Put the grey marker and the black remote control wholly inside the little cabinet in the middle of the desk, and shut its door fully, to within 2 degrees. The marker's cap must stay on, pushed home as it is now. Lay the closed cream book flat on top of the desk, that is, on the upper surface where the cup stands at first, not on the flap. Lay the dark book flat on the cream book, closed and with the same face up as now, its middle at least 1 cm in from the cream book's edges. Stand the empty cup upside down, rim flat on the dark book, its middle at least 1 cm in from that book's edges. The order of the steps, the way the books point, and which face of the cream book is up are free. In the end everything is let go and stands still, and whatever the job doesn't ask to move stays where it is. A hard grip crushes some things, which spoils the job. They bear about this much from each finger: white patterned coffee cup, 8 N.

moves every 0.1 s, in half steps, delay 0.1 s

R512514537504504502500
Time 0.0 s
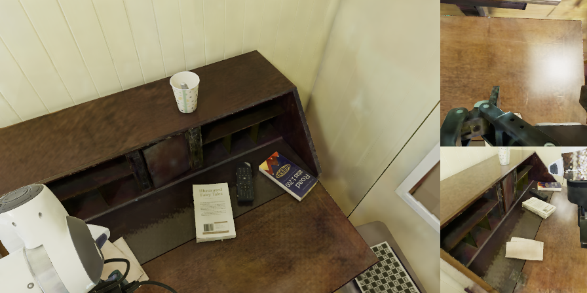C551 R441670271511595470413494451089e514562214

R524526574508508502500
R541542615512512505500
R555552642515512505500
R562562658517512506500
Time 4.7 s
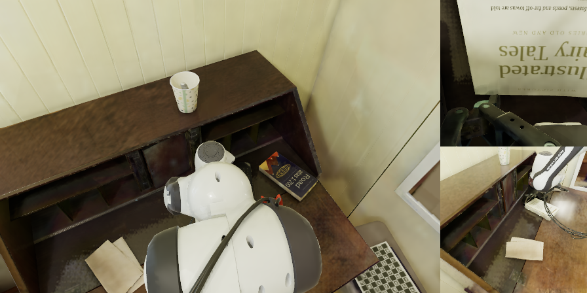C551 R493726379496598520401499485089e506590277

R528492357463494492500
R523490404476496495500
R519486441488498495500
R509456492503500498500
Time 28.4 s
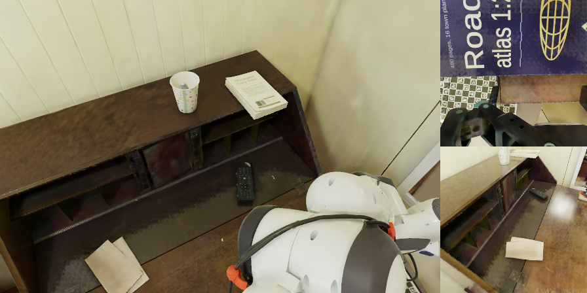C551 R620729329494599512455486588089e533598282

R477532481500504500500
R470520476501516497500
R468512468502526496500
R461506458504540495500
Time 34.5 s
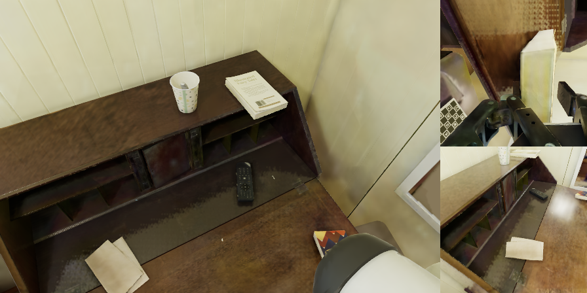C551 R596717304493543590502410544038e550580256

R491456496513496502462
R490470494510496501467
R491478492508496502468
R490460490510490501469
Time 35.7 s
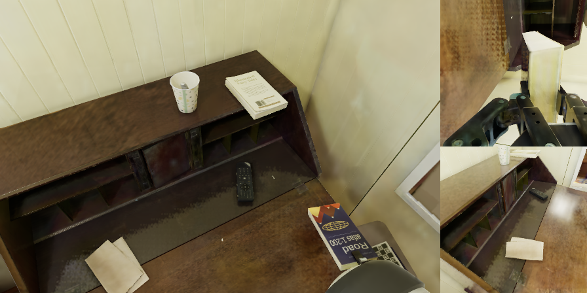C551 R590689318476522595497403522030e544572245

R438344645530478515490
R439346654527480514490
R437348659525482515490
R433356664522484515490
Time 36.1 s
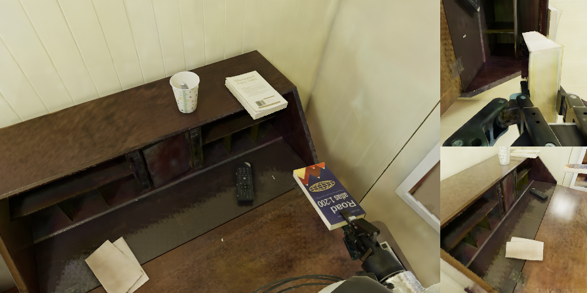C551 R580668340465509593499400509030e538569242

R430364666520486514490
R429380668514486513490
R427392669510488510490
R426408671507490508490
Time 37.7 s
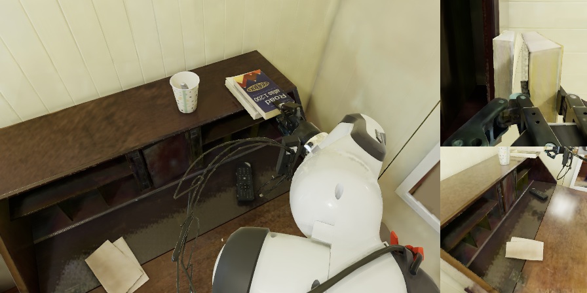C551 R543649411454505588497400504030e527579265

R496510528503500505520
R493500525505498504520
R493500520504498502513
R491508517
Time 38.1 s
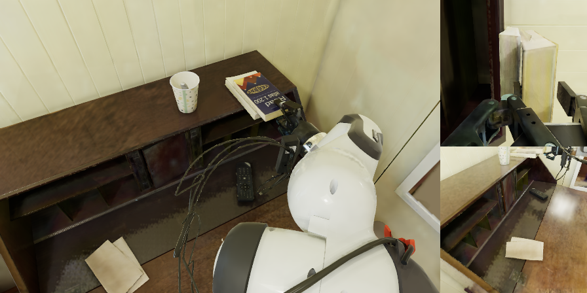C551 R544648413454504589498400503051e527580267

R492514514
R492514514
R494512510
R497508506
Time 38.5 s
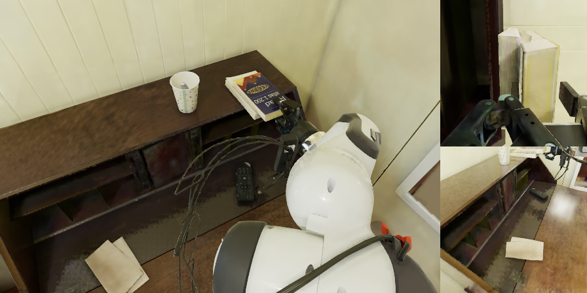C551 R543650414453503588498400503050e527581268

hold
hold
R502494499
R502496496
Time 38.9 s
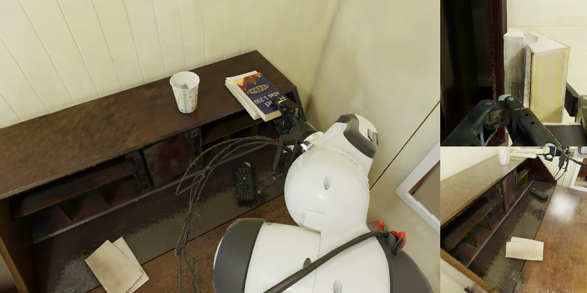C551 R542650415453503588499400503050e527582270

R502496496
R502498496
R500498496
R498498497
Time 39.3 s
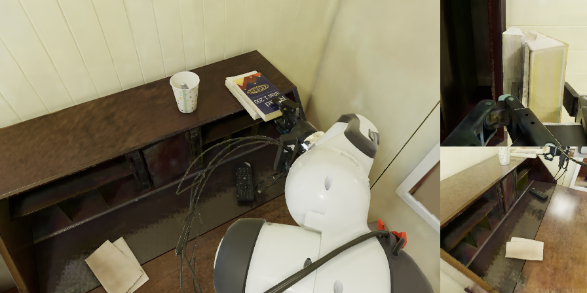C551 R543650415453503588499400502050e527582269

R498498497
R498498497
R508498474
R519496454
R533496430
R540496410
R534496411
R524496419
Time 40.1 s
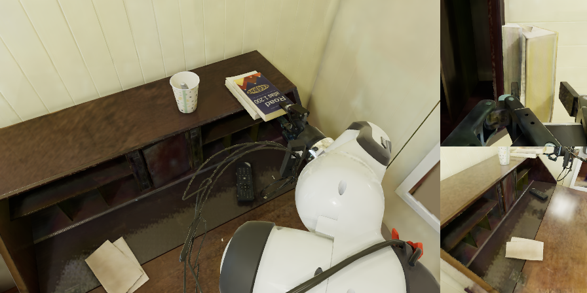C551 R550650407454502589501400502050e529580266

R504514442500496496470
R487532466500496496470
R471538498500496496472
R466536525499496494483
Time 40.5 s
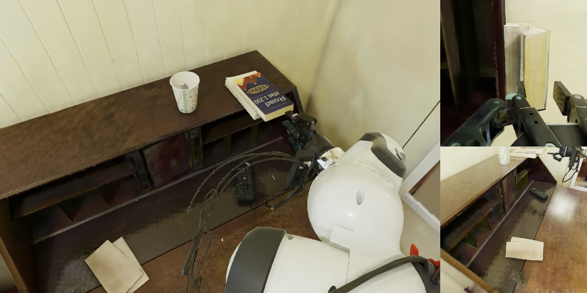C551 R551651402454501589501400502028e529578264

R453526562500498496492
R446518594
R443516617
R441518629497502495500
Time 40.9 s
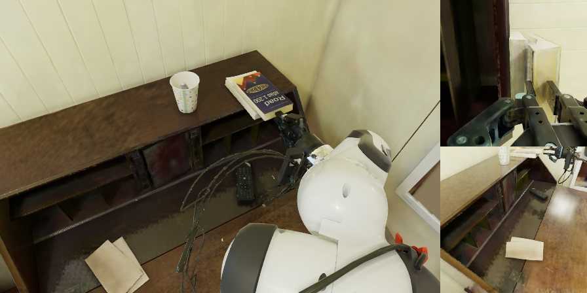C551 R543652410452500588501400501020e528581268

R449520622497502495500
R458522610495502496500
R471520589
R481520571
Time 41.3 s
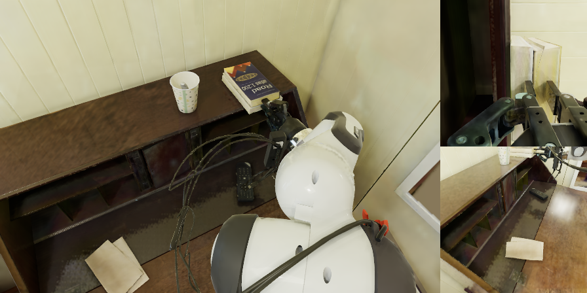C551 R535652423452501588499400501020e526586274

R500518535
R513516506
R528518465
R539516431
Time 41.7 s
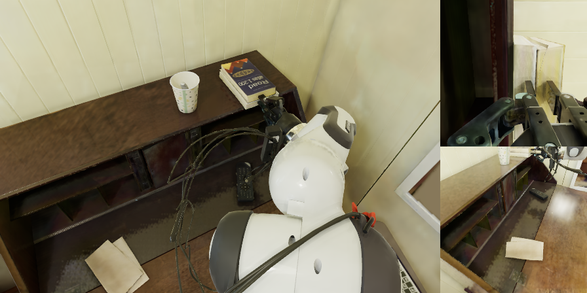C551 R535653426452501588499400501020e526588276

R518524399483494487540
R490526379473484474540
R443532366459472454540
R412536364448468442540
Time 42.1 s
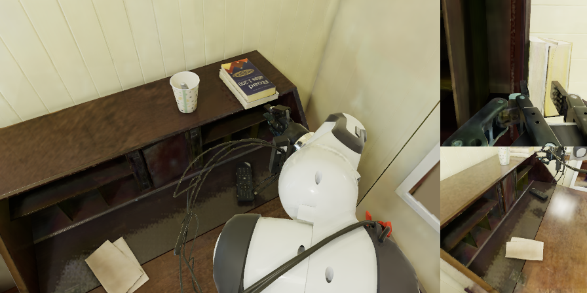C551 R537659414448514584489401510041e525583270

R380546366443466427540
R362550370445464417538
R350560377454462409529
R347566383464460406519
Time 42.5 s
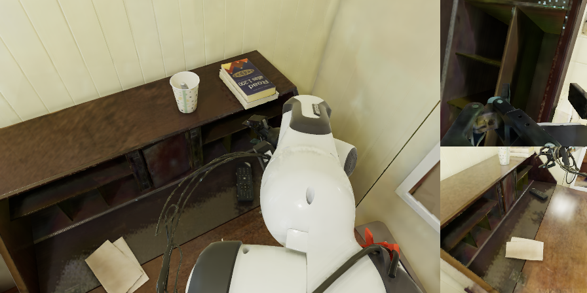C551 R517667397446557562449419530078e518574260

R346574395481460404511
R345578405494458406500
R345578421510454413500
R348574433519452422500
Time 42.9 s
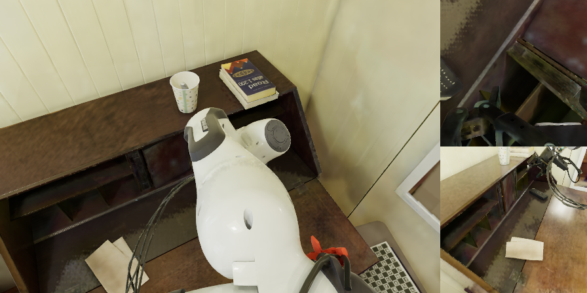C551 R490679383468583546412456518089e508571253

R357568453531452434500
R366564472539454443500
R377558495543458454500
R385552514545460462500
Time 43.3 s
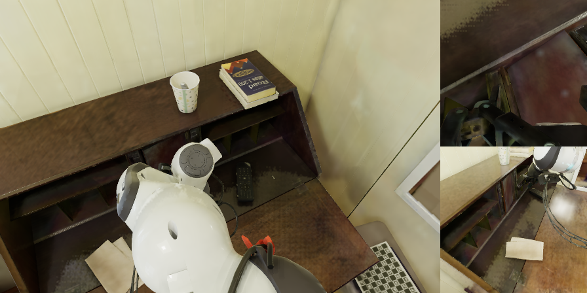C551 R466689375481583553402483491089e499574254

R404540533544466472500
R421530548542470480500
R456516548531480489500
R481506543521488492500
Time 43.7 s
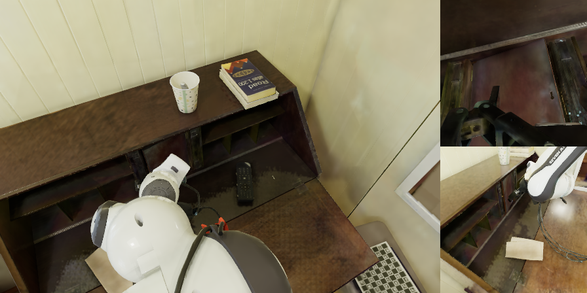C551 R452695377480574564403495475089e494579261

R495496535513492495500
R494488526511494496500
R490486519509494495500
R491490517507494496500
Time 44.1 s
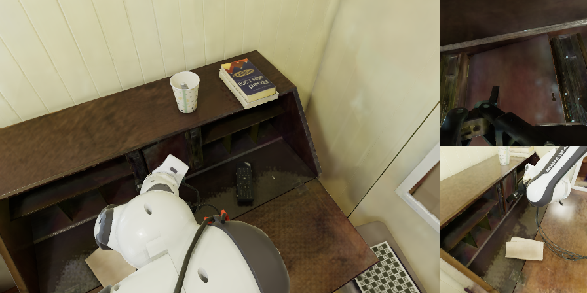C551 R452695379480572566404497474089e494582264

R494496513505496497500
R495500507
R499504505
R501504502
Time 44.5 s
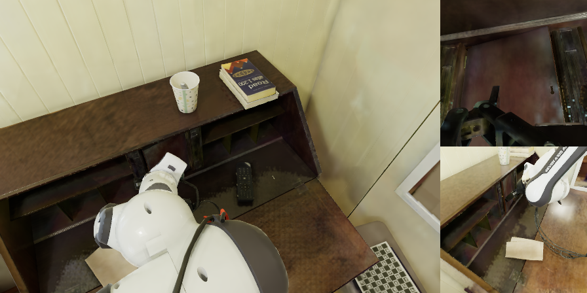C551 R451695381480571568404499472089e494582265

hold
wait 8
R500492512
R496488525
R497488530
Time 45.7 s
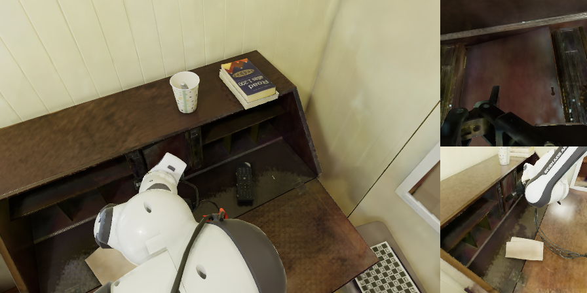C551 R451694382479570568404499472089e493583265

R497496530
R496504525
R497510523
R500512521
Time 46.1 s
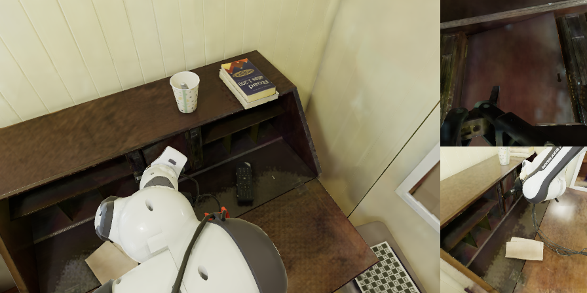C551 R451692386479570569404499473089e493583266

R505512520
R508512518
R510510517
R512510516
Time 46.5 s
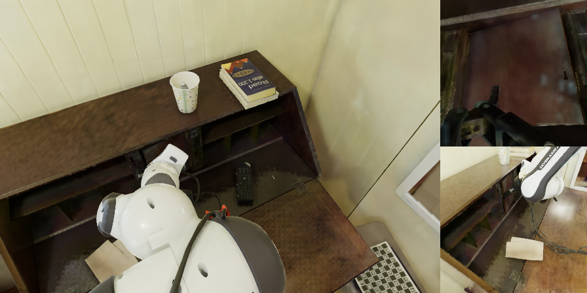C551 R452692388480570569404499473089e494584267

R514510515
R518510515
R521510516
R529508502495506499500
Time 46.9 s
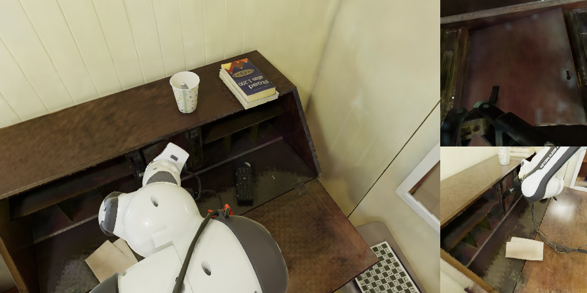C551 R452692388479570569404499471089e494584267

R537508488495508499500
R552508470495514499500
R567506452492518498500
R580506439492520498500
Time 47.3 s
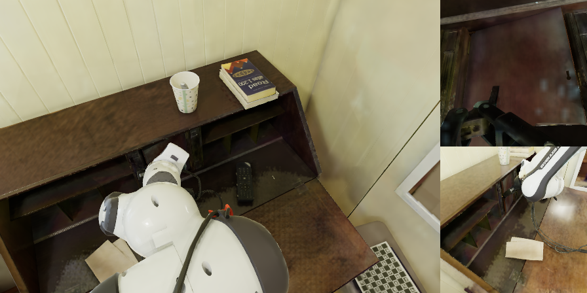C551 R453692387480570568404499473089e494583266

R590502432492522498500
R598500434492522498500
R601498439492522498500
R595498452495518499500
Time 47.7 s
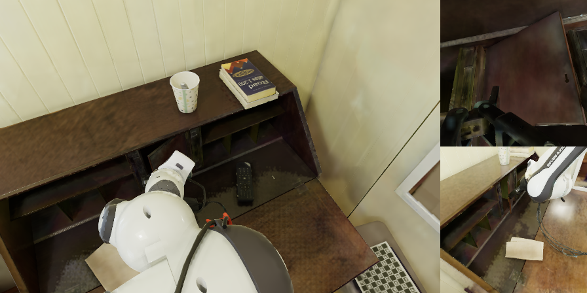C551 R460693379485573567402499479089e495579261

R586496464495512499500
R569496479497510499500
R551496489498508501500
R538496498500506500500
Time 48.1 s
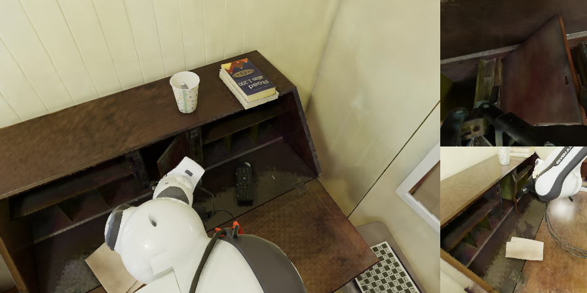C551 R467693374487574566402500481089e497576258

R532496502501506502500
R527496503501506502500
R525496504501506502500
R525496504501508502500
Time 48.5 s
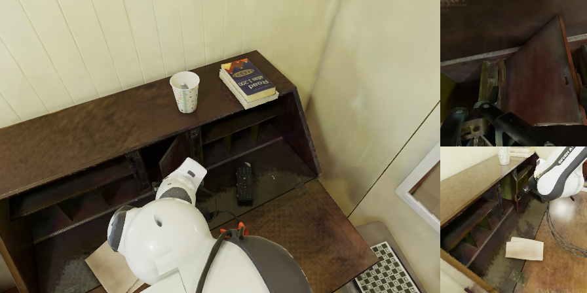C551 R468693374487574566402500481089e498576258

R522496506501506502500
R520496507501506502500
R520496507501506502500
R520496507501506502500
R520496507501506502500
R520496507501506502500
R520496507501506502500
R520496507501506502500
R520496507501506502500
R520496507501506502500
R514496487501506502500
R505496469501506502500
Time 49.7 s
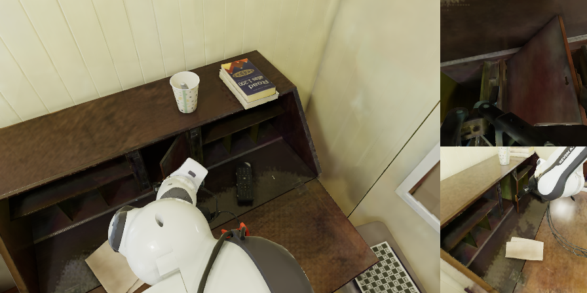C551 R469693374488574566402500481089e498576257

R515496450501506502500
R522496434499506503500
R547506438497506502486
R572514449492506502486
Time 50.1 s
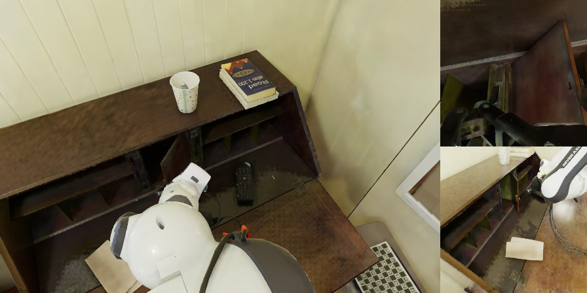C551 R473694369490574567401501484087e500575257

R608528472489510502488
R635540489488512500500
R648550504487514501500
R649560513485514502500
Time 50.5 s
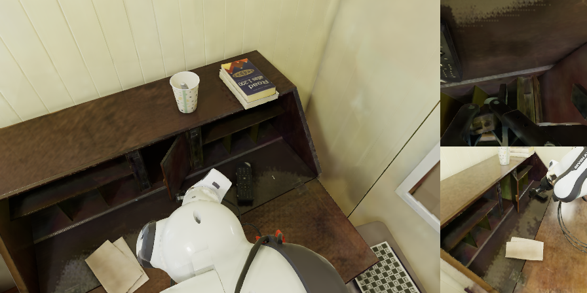C551 R493698368494576564401502489074e508574258

R644568520484512505500
R637570529484512505500
R617566534488510507500
R599560539490510506500
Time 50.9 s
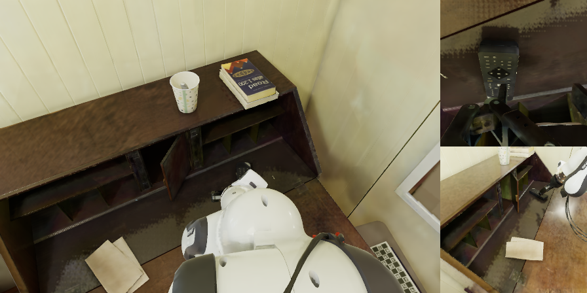C551 R518706370499580560400502495074e519577263

R552544530492506507500
R513530522494504506500
R486518515495502507500
R473510509496500505500
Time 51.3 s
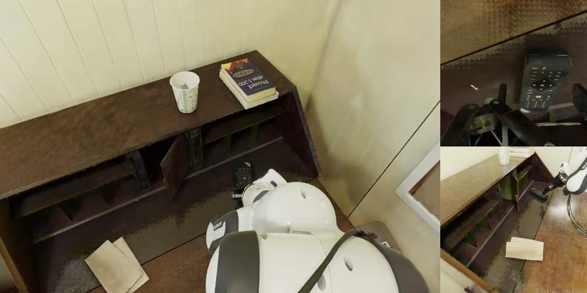C551 R527711374499581559400501497074e526580267

R478506506496500505500
R485508502496500505500
R489506502
R494506501
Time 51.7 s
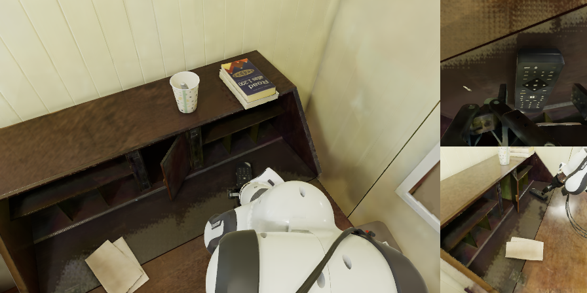C551 R524711374498581558400499497074e526581268

R499504503
hold
hold
hold
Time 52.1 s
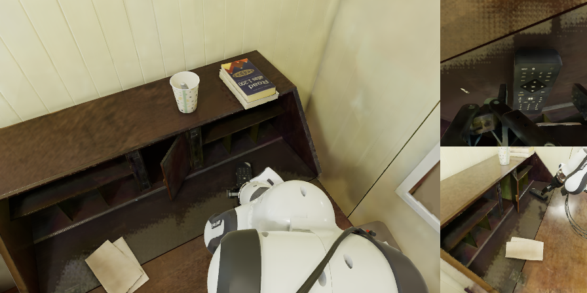C551 R524712374497582557400499497074e526581268

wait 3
R499522510
R497544523500502500500
R497560527
R498566529
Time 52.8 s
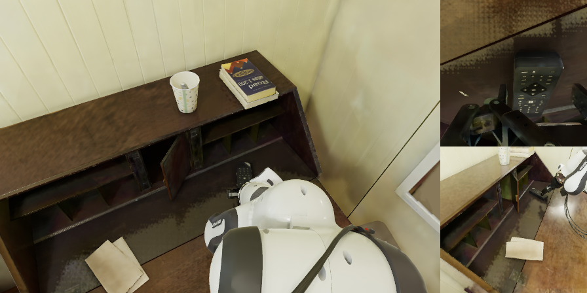C551 R524716375497582556400498497074e527583271

R501548522
R506528518505502497500
R505510513504502495460
R506498510504502495460
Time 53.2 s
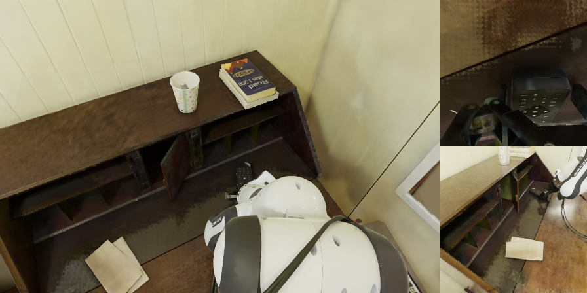C551 R523722377496583556400497497072e527588276

R507494508504502495460
R505494504504502495460
R505496501503502498460
R503496501503502498460
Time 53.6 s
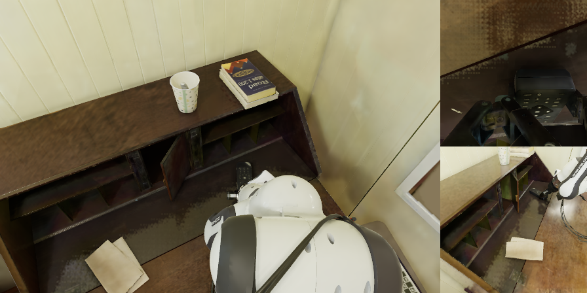C551 R523722378497582556400498498056e526588276

R504470491503500498460
R504446479
R487434454
R473426430498496497490
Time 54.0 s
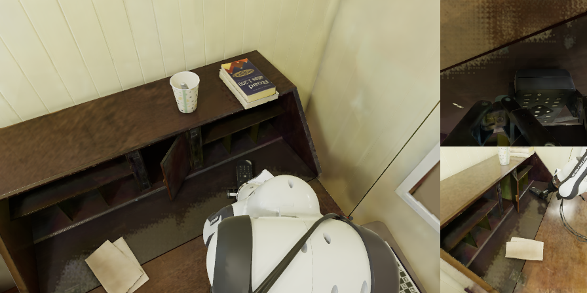C551 R524719379498581558400499499056e524586274

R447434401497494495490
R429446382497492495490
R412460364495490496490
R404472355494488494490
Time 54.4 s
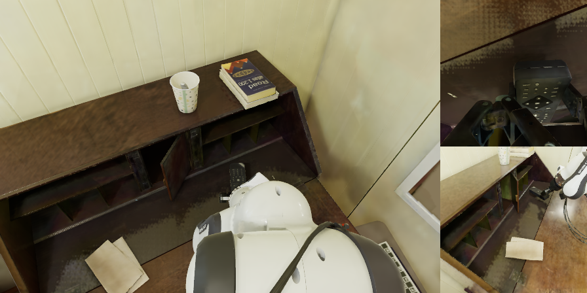C551 R514712368498581559400500496047e518579267

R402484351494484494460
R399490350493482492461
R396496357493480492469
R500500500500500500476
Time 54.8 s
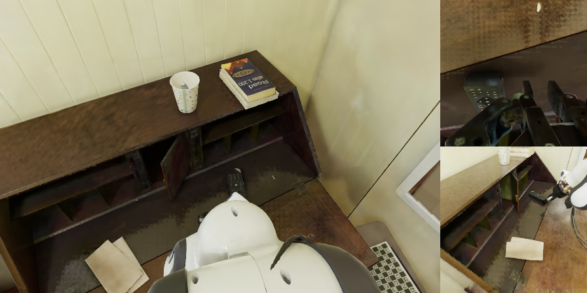C551 R497712349495582556401501490015e511575260

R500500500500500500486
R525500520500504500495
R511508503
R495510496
